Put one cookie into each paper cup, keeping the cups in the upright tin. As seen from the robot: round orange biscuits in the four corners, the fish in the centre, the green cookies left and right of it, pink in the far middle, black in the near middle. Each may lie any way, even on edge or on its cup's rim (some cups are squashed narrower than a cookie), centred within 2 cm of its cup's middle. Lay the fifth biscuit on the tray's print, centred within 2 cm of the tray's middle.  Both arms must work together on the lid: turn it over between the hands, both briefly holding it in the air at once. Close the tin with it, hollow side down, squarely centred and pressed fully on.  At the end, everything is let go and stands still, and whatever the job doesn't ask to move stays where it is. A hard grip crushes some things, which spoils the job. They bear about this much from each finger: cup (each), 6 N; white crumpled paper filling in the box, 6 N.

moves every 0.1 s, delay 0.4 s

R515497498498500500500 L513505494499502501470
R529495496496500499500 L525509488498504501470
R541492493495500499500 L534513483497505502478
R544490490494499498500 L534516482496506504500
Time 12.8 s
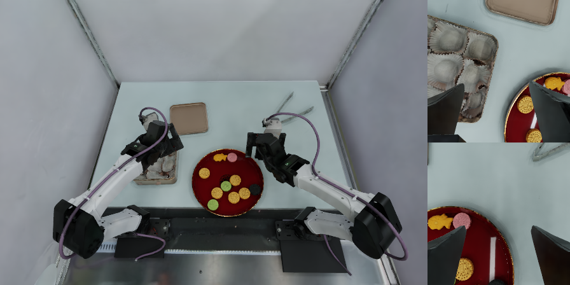C559 R539707367495553585600507501085 L450707367499571570593474527086

R542492488492497497500 L530517483495506506500
R539496487489495497500 L527516485495507506500
R538494488488495497500 L526513486495508506500
R536487489489494498500 L527508489496509506500
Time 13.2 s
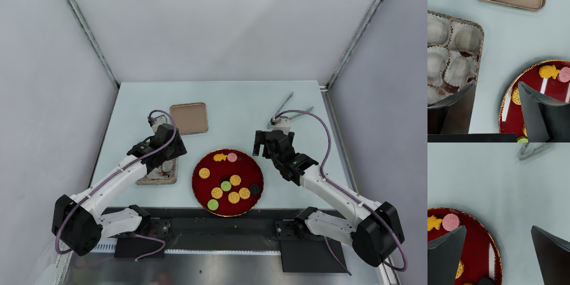C559 R552704367499556583600507496085 L462710361506574567596476517056

R533480491491493499500 L527504491497509505500
R534480491492493499500 L528502492497510505500
R535481490491492499500 L527503491496511505500
R533484490491492499500 L526504490496511505500
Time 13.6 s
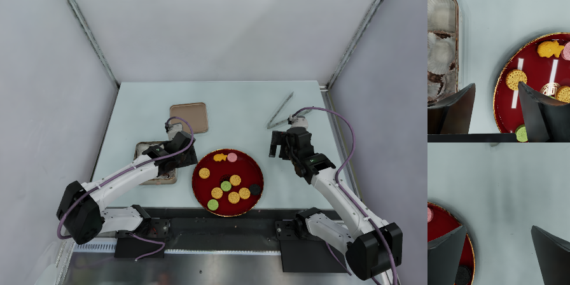C559 R565706364503566575600503493085 L470716356508579561598483508056

R533485491490492499500 L527505489495512505500
R533486491491492499500 L528506487494514505500
R533486491491492499500 L528505487494515505500
R534485491493492499500 L529505486494515505500
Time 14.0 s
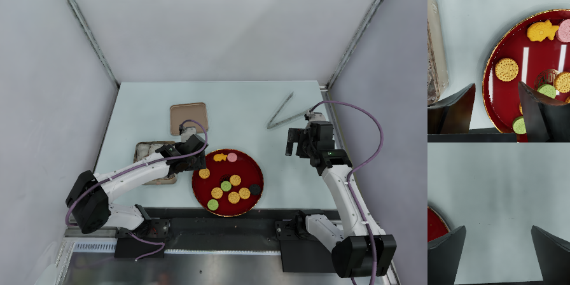C559 R581702361505574567600501492085 L480719352511583555599489497056

R534484492494492499500 L530506485494516505500
R533484493495492499500 L530506485494515505500
R520487496498492500500 L533509483493517505500
R506489499500492500500 L534509482493516506500
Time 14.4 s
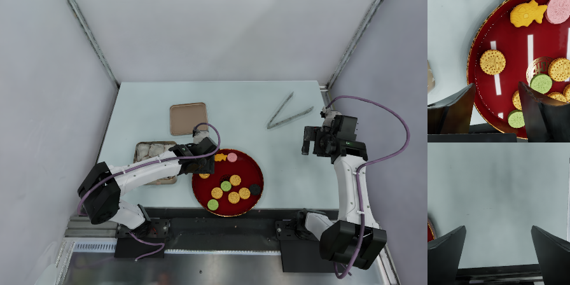C559 R594700358506580559600499492085 L488722348513586549599493485056

R496492500501492501500 L532509483493516505500
R494490502502494501500 L526510485494513504500
R495490504503496501500 L519510488495510503500
R496489505503497501500 L515509490496508503500
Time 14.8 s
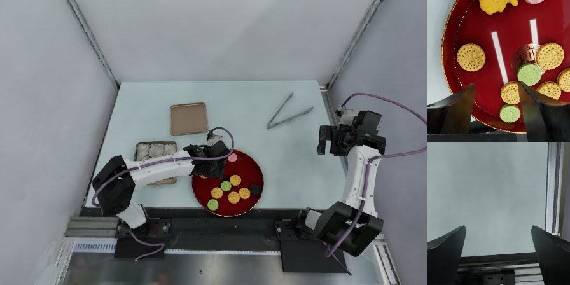C559 R603698355506583555600498493085 L496725343515590542596496473056

R498490505503498501500 L514507492497507502500
R498494503502498501500 L513505493498506502500
R499498501 L511504495499506501500
R499501500 L511503496499505501500
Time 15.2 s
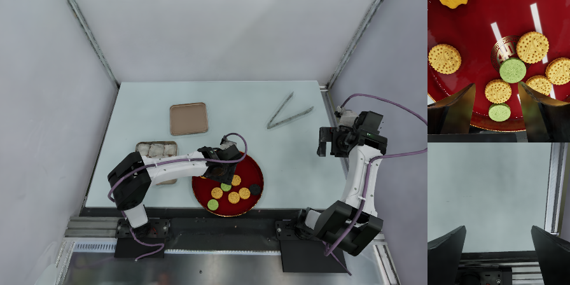C559 R602698355503583555600498497085 L503730339516592535593498463056

L511503496499505501500
L512503496499505500500
L511502497499504500500
L509500498499504500500
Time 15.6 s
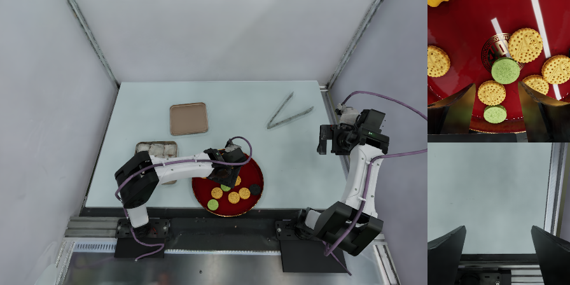C559 R601696356501582557600500499085 L505732337515593533591500459056

L508498499
L507497499
L505497499
L505498499
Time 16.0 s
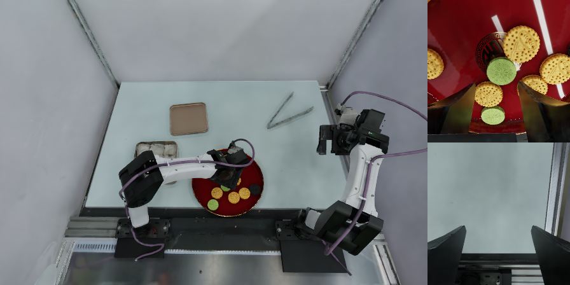C559 R601696356501583556600500499085 L507734337515594531591500458056

L504498499
L502500499
hold
hold
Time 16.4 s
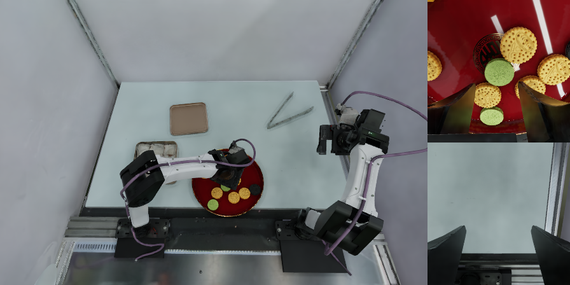C559 R601696356501582557600500499085 L508733337516594531590499456056

hold
hold
hold
L499505500
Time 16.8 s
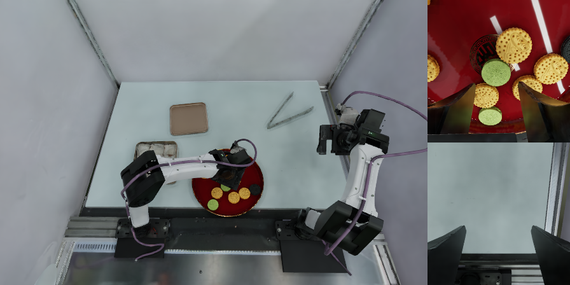C559 R601696356501582557600500499085 L508733336516594531589499455056

L499510500
L499514501
L499516501
L498517501
L497516500
L497515501
L497515501
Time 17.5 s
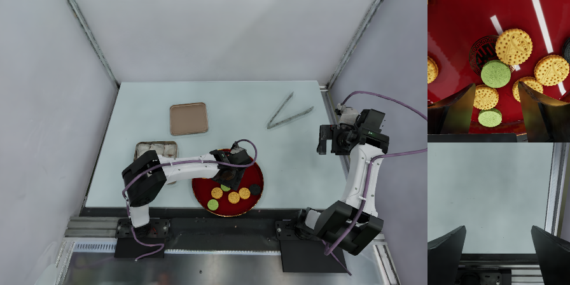C559 R601696356501582557600500499085 L509735337516594531589499455056

L497514502
L497512501
L497509501
L497507501
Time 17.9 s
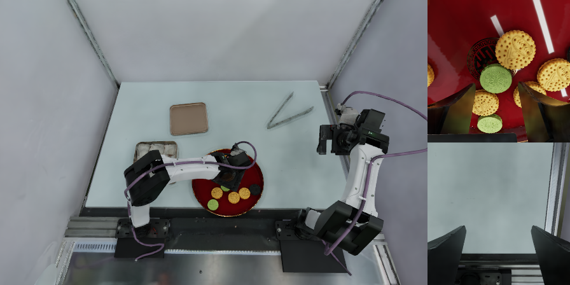C559 R601696356501582557600500499085 L508738336516594531589500455056

L497506501
L496506501
L496505500
L498503500
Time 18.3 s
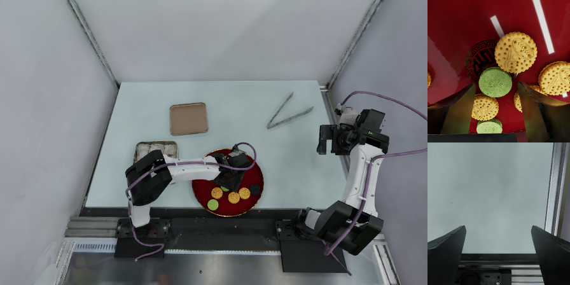C559 R601696356501582557600500499085 L509740337516594531589499455056

hold
hold
hold
hold
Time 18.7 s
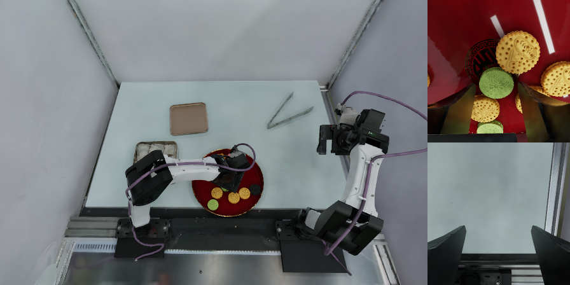C559 R601696356501582557600500499085 L508741336516594531589500455056

hold
L499500500500499500476
L499500500500499500476
L499500500500499500482
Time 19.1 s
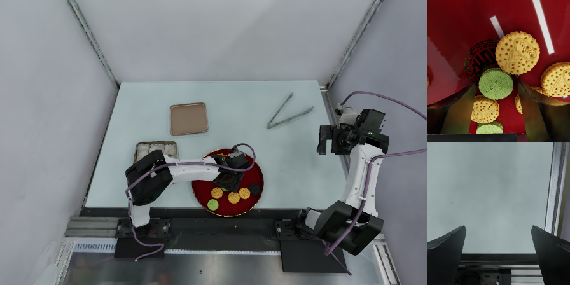C559 R601696356501582557600500499085 L508741336516594531589499455056

L499500500500499500491
L500500500500499500491
L500499500500499500491
L498477501500501500490
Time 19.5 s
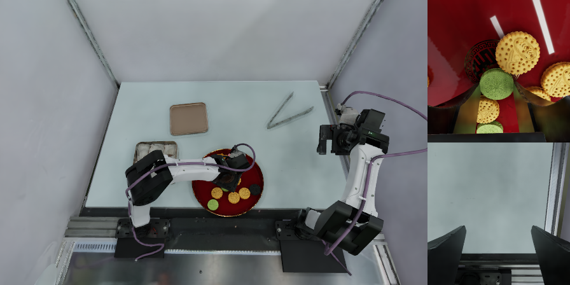C559 R601696356501582557600499499085 L508741336516594531589499455042

L496456502500502500490
L482442508500506500490
L471432515501510498490
L458444519501512498490
L452462518501514499490
L453480514500516501490
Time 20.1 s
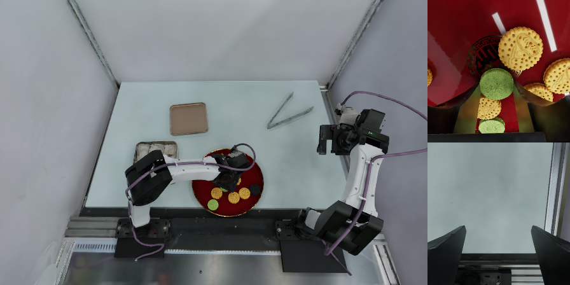C559 R601696356501583557600499499085 L506734337515594529588500453042

L452491510499518503490
L455491511499518502490
L457488513500519500490
L457486513501519499490
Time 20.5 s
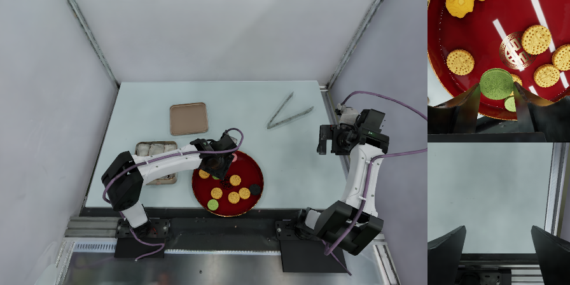C559 R601696356501583557600499499085 L494723344520593530585498448042

L458486513501520499490
L459488512501520499490
L459489511500520499490
L459490510500520499490
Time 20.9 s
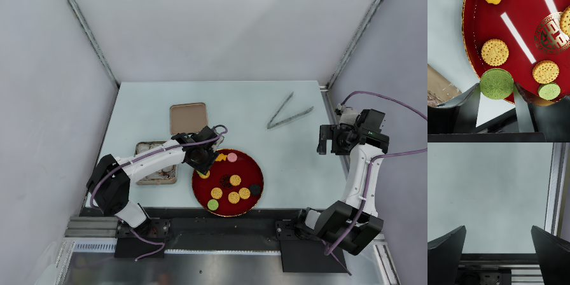C559 R601696356501583557600499499085 L478721350522594527578500437042

L459489510500520499490
L460492509500519499490
L461493510500519499490
L463494510501518498490
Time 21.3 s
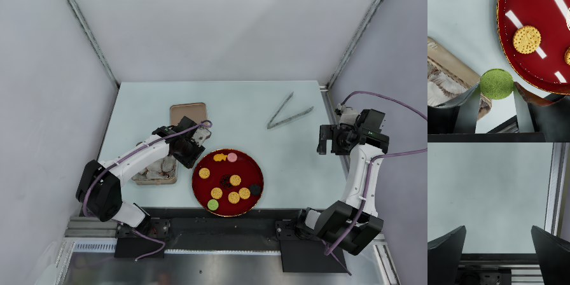C559 R601696356501582557600499499085 L464719355524594524570500428042

L473506508501516497490
L484516506501514497490
L494523504500512497490
L498526503500510497490
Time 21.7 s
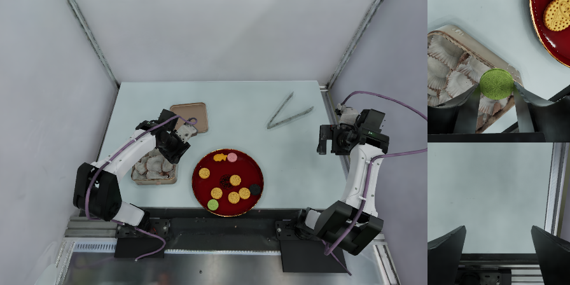C559 R601696356501582557600499499085 L451720359525595521563500422042

L500517506502508496490
L502512507503506496490
L504509507503504496490
L505510505502503496490
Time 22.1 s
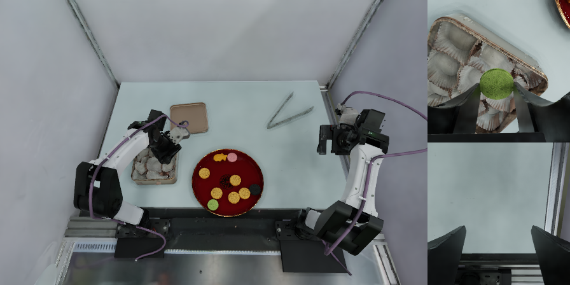C559 R601696356501582557600499499085 L445727359526595516555499416042

L505511503501502497490
L505509503501502497490
L505508503501502497490
L505508503501502497490
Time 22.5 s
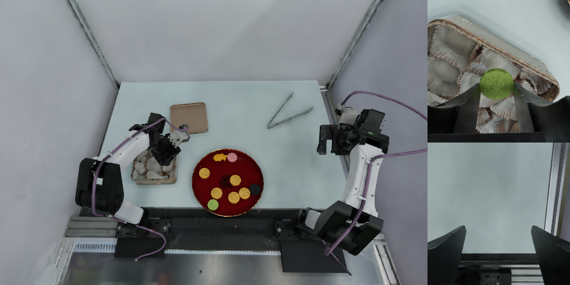C559 R601696356501582557600499499085 L444730360527595517553500415042

L504507502501502497490
L504504502501502497490
L504501502501502497490
L504500502501502497490
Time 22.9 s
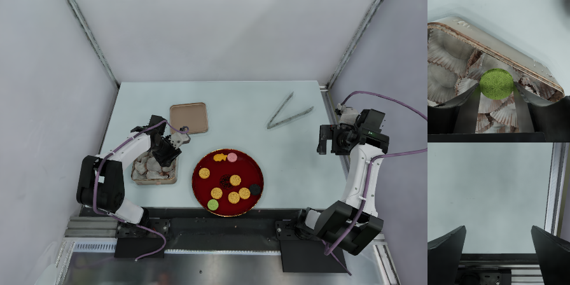C559 R601696356501582557600499499085 L444733360527595517553500415042

L504500501501502497490
L504500501500502497490
L503500500
hold
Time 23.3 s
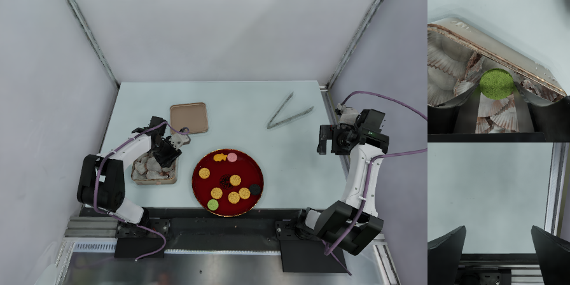C559 R601696356501582557600499499085 L445734361528594518552501415042

hold
hold
hold
hold
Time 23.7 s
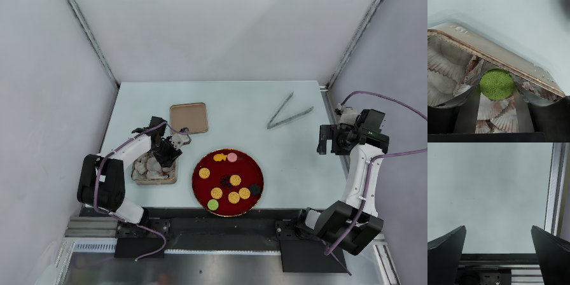C559 R601696356501582557600499499085 L446734361530594517551499414042

L499498501500499500518
L499497501500499500518
L501477500500500500516
L504457499
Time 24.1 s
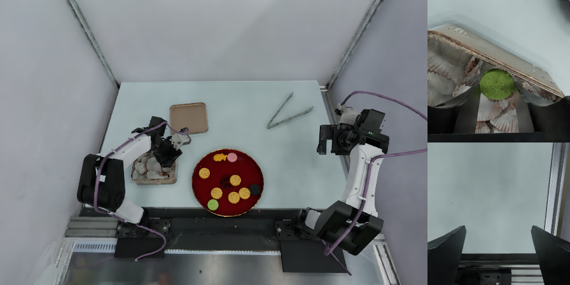C559 R601696356501582557600499499085 L446734361531594517551499414042

L519449495
L534449489501502500500
L544470479
L545489475497500502500
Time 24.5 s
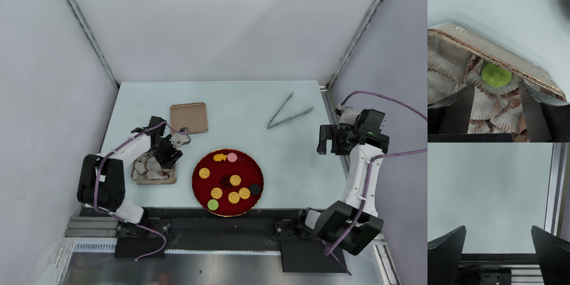C559 R601696356501582557600499499085 L446729362531594517551499414059

L535500480497496503500
L533504485499494503500
L535507488500494503500
L535508492501495503500
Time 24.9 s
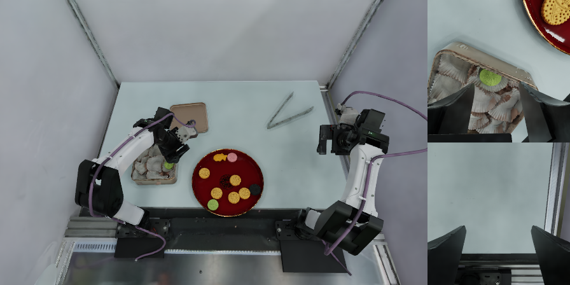C559 R601696356501582557600499499085 L458720359534593516545499411059

L537512493501495502500
L538513495502494502500
L536512497503494501500
L530518500504495501500
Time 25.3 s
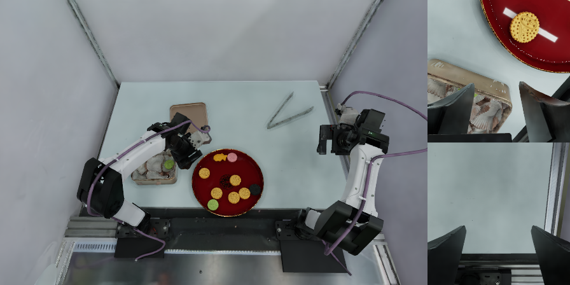C559 R601696356501582557600499499085 L470722353533594513544497410059

L522520503505495500500
L516522506505495500500
L511523503504496501500
L509519502504496501500
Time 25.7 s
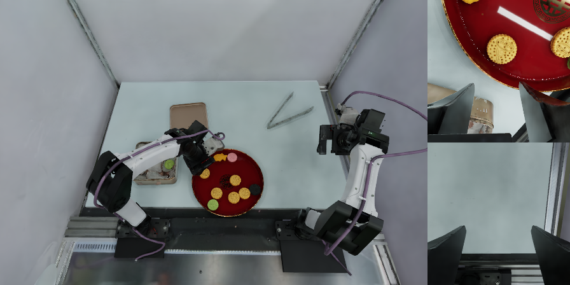C559 R601696356501582557600499499085 L481728349532594511544496410059

L506515503504497501500
L504512503504497501500
L502512503504497501500
L501512502503497501500
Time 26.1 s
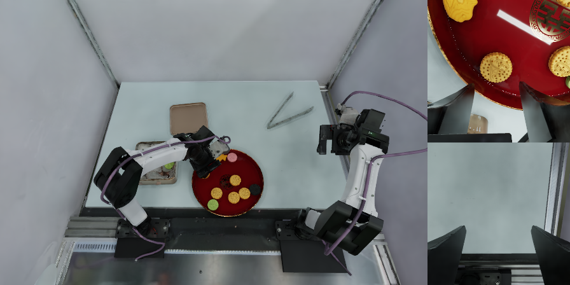C559 R601696356501582557600499499085 L484735349532594512546496411059

L500512501503497501500
L501512502503498501500
L501511502503498502500
L501508502503498502500
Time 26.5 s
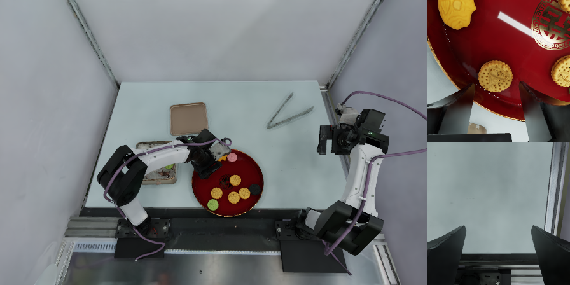C559 R601696356501582557600499499085 L485737349532594513546497411059

L500505502503498502500
L500502501503498502500
L499502500502498502500
L499502500502498502500
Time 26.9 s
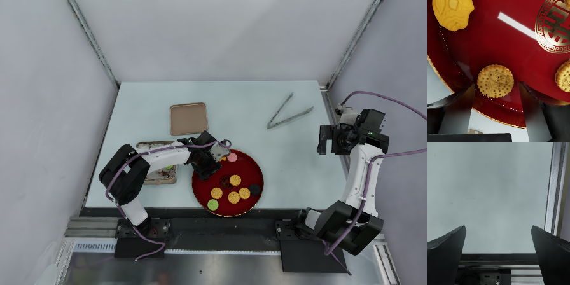C559 R601696356501582557600499499085 L485740350532594513546497411059

L499502500502498502500
L499502500502498502500
hold
hold
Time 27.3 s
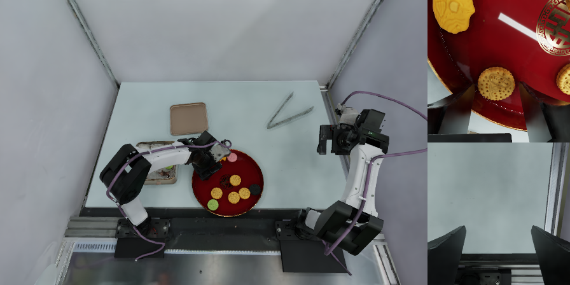C559 R601696356501582557600499499085 L485740350533594514546497411059

hold
hold
hold
hold
